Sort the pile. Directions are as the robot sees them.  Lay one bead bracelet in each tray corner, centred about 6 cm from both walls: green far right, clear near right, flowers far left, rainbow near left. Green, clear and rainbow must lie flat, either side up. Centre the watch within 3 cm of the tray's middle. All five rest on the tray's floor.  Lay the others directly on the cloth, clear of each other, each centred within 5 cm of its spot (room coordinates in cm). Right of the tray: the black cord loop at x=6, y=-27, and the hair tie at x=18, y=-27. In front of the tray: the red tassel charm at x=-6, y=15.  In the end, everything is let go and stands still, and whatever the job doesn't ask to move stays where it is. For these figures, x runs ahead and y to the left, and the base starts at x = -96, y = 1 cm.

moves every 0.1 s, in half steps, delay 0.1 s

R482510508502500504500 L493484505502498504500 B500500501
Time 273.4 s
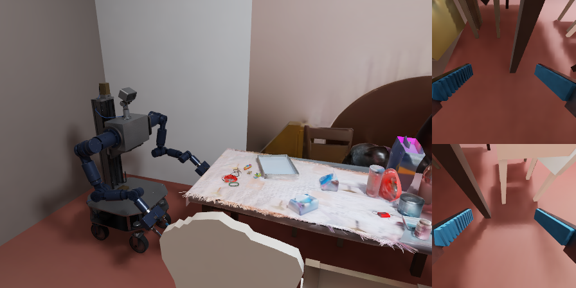C520 R424780613567567470458501409091e305739657 L496789813571565473464501407091e378741864 E500526

R459524515503500507500 L484470509501498508500
R437534526505500513500e448500479 L478452514501496513500
R421544533507498517500e437496470 L471438519502494514500
R400554535508498518500 L464420524503494518500
R391560541509500520500 L460408530505492522500
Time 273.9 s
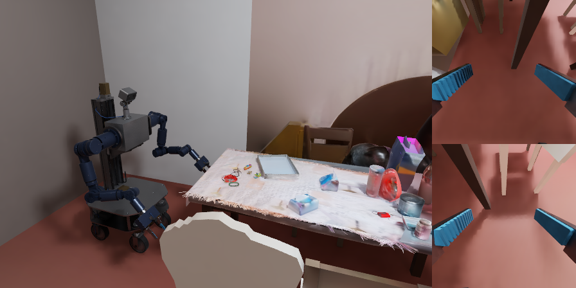C520 R409788620561575474459501409091e294738655 L490774818564574479469501405091e384741863 E500526

R389562544509498522500e426488483 L460402530505492522500
R389560544509498522500e426482473 L458400529505492522500
R396554537507498521500 L458398529505492522500
R409548536508498518500 L460398530505492522500
R429538528506500515500 L460398530505492522500
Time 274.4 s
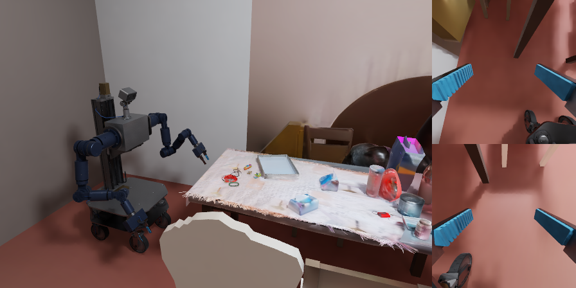C520 R383802631547586480462500408091e278736653 L480747827549586489476501403091e405734859 E500526

R446528521505500511500e468486485 L460396528505492522500
R470516511502500506500e482488477 L460396528502492521500
R487506501 L460396528502492521500
R496502500 L445402545511496526500e636306699
R496502500 L439400556514494529500e602306639
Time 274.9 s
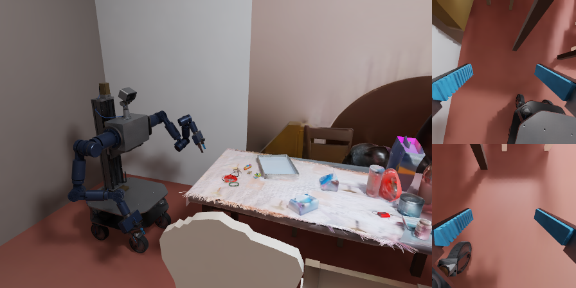C520 R376805633543589482462499407091e273734651 L473723830535593491483496402091e433712868 E500526

R496502500 L449416550512494523500e563346582
R496502500 L468434533508496514500e532398541
Re499496487 L486470513503498507500
Re499496487 L496494502
hold
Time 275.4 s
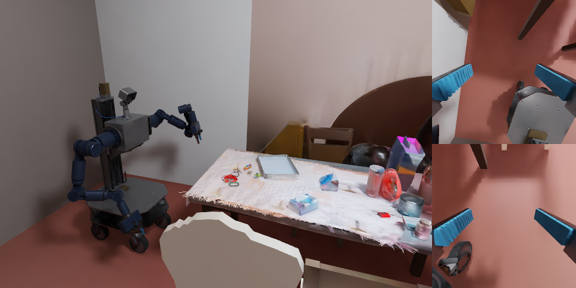C520 R375806633542589482462499408091e273734651 L466709838525597497487500401091e445686884 E500526

L497502499
hold
L497502499
hold
R500486500e499486498 L498488501e500488500
R500472500e499472498 L498472501e500474500
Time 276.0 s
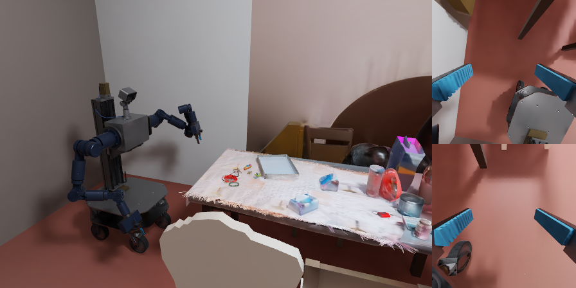C520 R375805633542589482462499408091e273732650 L466709838524597497487500401091e445685884 E500526

R500464500e500464500 L500464500e500464500
R500464500e500464500 L500464500e500464500
R500464500e500464500 L500464500e500464500
R500464500e500464500 L500464500e500464500
R500464500e500464500 L499464498e500464500
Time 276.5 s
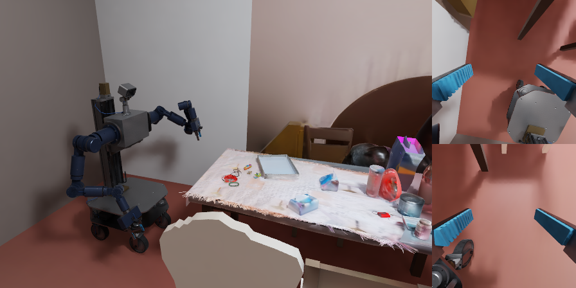C520 R375797633542589482462499408091e273724650 L466700838524597497487500401091e445677884 E500526

R500464500e500462500 L499464498e500464500
R500464500e500462500 L500464500e500464500
R500464500e500464500 L500464500e500464500
R500464500e500464500 L500464500e500464500
R500464500e500464500 L500464500e500464500
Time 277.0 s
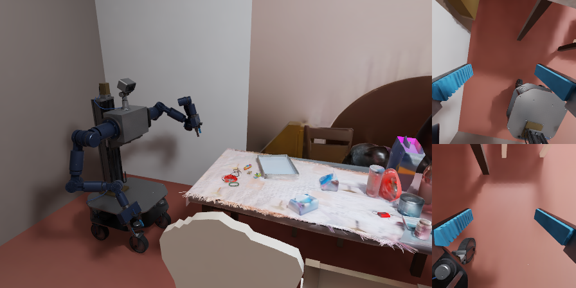C520 R375788633542589482462499408091e273715650 L465692838524597497487500401091e445668884 E500526

R500464500e500464500 L500464500e500464500
R500464500e499464498 L500464500e500464500
R500464500e499464498 L500464500e500464500
R500462500e500464500 L500464500e500464500
R500464500e500464500 L500464500e500464500
